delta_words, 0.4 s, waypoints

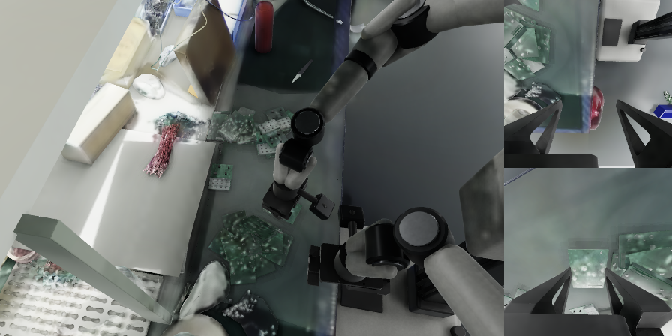R 76 785 355, 0 100 -1, -49 -1 -87, 54. L 170 682 160, 3 100 -2, 99 -3 -14, 89. Camera 821, 0 86 51, 100 0 0

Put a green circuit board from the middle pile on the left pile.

R right 2 down 12 near 4 cw 1 close 15 L left 2 away 2
